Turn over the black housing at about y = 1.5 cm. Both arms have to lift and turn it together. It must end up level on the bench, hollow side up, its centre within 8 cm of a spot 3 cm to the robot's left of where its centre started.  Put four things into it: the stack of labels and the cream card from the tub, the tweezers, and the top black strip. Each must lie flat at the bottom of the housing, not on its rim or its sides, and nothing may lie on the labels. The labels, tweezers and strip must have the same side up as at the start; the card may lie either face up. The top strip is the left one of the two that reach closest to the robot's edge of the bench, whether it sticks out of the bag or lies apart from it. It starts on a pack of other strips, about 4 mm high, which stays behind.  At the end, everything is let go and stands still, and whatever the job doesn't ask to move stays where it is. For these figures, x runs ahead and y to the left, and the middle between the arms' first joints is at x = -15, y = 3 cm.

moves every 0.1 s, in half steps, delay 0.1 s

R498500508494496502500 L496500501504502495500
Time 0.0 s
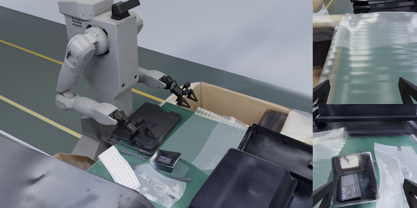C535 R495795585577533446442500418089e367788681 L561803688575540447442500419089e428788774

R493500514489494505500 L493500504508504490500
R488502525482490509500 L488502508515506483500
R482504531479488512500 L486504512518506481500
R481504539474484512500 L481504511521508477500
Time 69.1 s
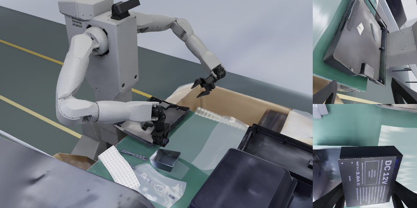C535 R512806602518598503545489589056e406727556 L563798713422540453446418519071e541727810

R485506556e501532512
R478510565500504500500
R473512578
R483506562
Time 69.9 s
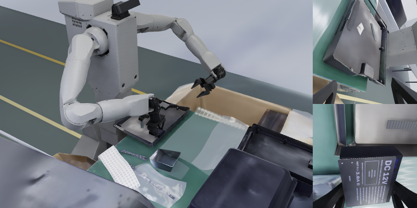C535 R505809624518598502550489586056e409736560 L563798713422540453446418519071e541727810

R486516558e507540522
R482522560500502500500
R474530573501504502500
R482520560
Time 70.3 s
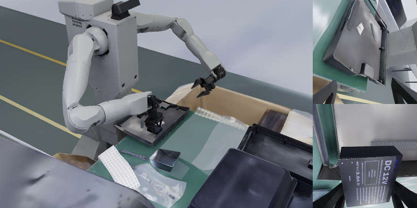C535 R502813635518598501551489585056e411743563 L563798713422540453446418519071e541727810

R486522555
R488526551502502499500
R484530552e499548532
R483528550501502502500e497546531
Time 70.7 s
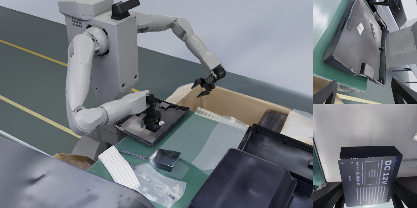C535 R500817645519598502552488585056e414749567 L563798713422540453446418519071e541727810

R486530536
R492528520
R499522510
R497520509
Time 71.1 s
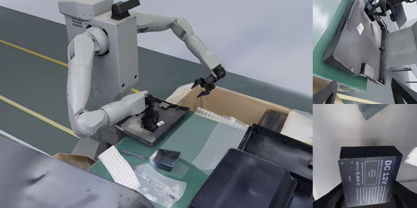C535 R497823652518598502552489585056e413756572 L563798713422540453446418519071e541727810

R496516512e488520515
R496514512e488522515
R493516512
R492518510
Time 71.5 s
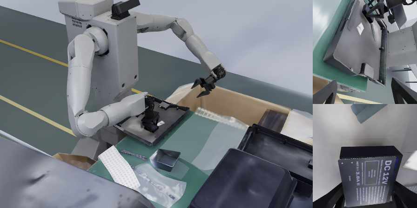C535 R497826654519598503553488584056e412759574 L563798713422540453446418519071e541727810

R497514507
R498508504500500500514
R499504503502500499512
R498502501500500500507
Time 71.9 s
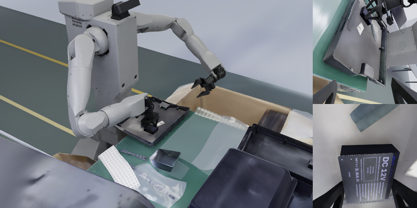C535 R497828654518598502552488584063e412760575 L563798713422540453446418519071e541727810

R497500499
hold
hold
hold
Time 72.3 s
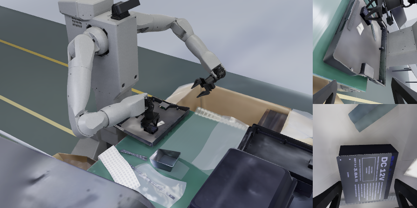C535 R497828654518598503552488584067e412760575 L563798713422540453446418519071e541727810

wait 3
R497484499
R494468499
R484450487501498502495
R478440467499496503495
R471448445498494504492
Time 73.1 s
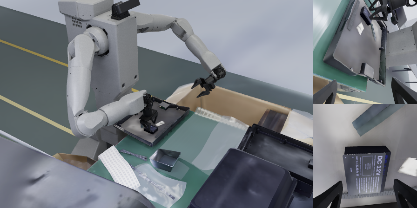C535 R494821655517599504551488585064e411758573 L563798713422540453446418519071e541727810

R464458440496492505492
R467466443496494505492
R464472442496494505492e447462475
R460476440498492504492e440460478
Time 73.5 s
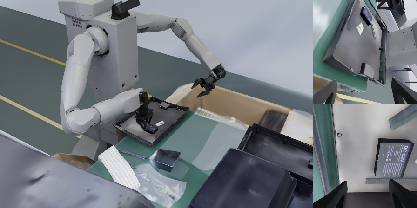C535 R487813644513599503547492588051e403749567 L563798713422540453446418519071e541727810

R457480440497492507492
R448494441498494508492
R454496439497494507492
R457498440498494504492
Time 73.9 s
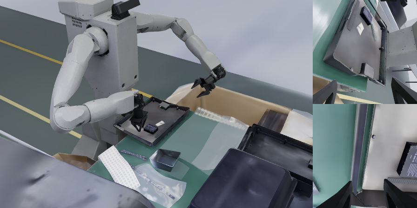C535 R478810633508600502542495590038e392741563 L563798713422540453446418519071e541727810

R456504438496494505492
R453510437497494507492
R456510441499494506492
R456514438498494504494
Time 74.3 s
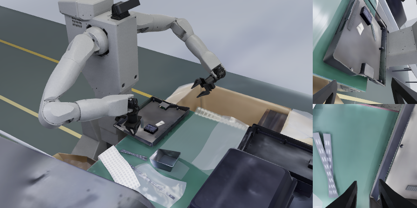C535 R470812623504600502537497593026e381732561 L563798713422540453446418519071e541727810

R455518436496494505500
R455518443497496507500
R471510464
R483520478499498503500
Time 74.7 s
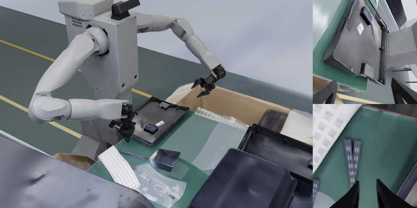C535 R462814612502600500534499594022e372726560 L563798713422540453446418519071e541727810

R487528484
R487530487
R489524491
R492518491
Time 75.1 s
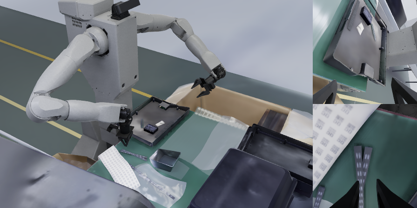C535 R460819609501600500533499595022e370725561 L563798713422540453446418519071e541727810

R493516493498500501500
R493514493
R493514493
R494514492
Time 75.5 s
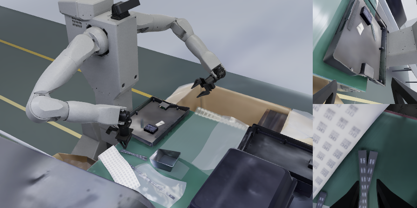C535 R459822607501600500533500595022e369725561 L563798713422540453446418519071e541727810

R494512494
R495508496
R499502498
hold
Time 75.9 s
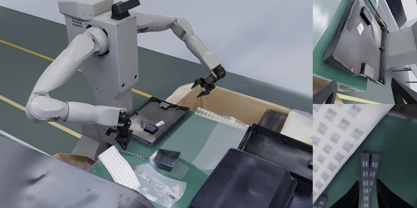C535 R458823607501600500533500595022e369725561 L563798713422540453446418519071e541727810

hold
R498512497
R499522496
R498528497499502503500
R498528501
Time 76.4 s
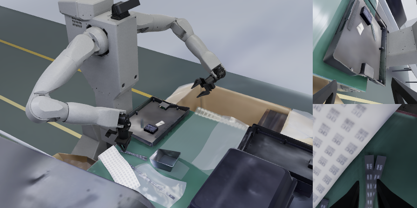C535 R457826605500600499533501594022e369726562 L563798713422540453446418519071e541727810

R501520504
R499516503
R501508502502500499495
R501504502502500499495
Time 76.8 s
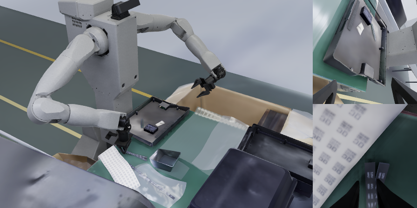C535 R457830605500600499533501594021e370728562 L563798713422540453446418519071e541727810

R501500502500500500495
R500500500500500500495
R501500502500500500495
R501500502500502500495
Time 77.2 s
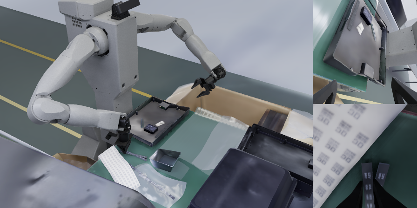C535 R457830605500600500533500594013e370728562 L563798713422540453446418519071e541727810

R501500502500500500495
R500500500500500500495
R500500500500500500495
R498500501500500500495
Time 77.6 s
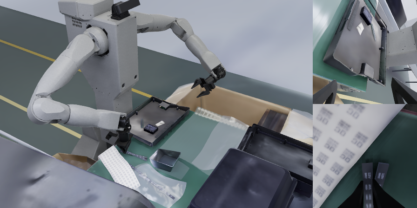C535 R458830606500600500534500594011e370728562 L563798713422540453446418519071e541727810

R500494500500500500507
R500488500
R499470498
R499450503
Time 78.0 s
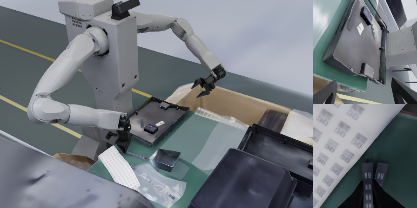C535 R457829606499600500534500594011e370727562 L563798713422540453446418519071e541727810

R499428503
R501416504
R501414516
R503420522
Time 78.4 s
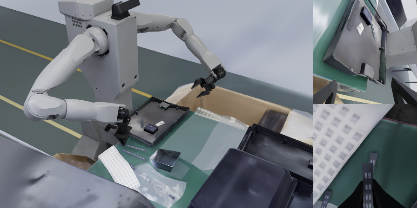C535 R457816608499600500534500594011e367722561 L563798713422540453446418519071e541727810

R503452515
R505482504
R502498496
hold
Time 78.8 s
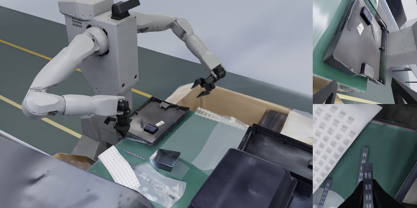C535 R457807611500600500533500594011e367720560 L563798713422540453446418519071e541727810

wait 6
R506500520500504500500
R511500541500508500500
R517502568502510499500
R522500587504510499500
R516502578504508499500
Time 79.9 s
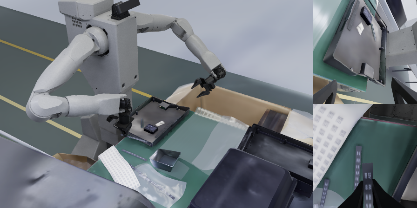C535 R459807617500600498541502591011e372725560 L563798713422540453446418519071e541727810

R518504574504508499500
R518506577503510501500
R518510582503510501500
R514506568
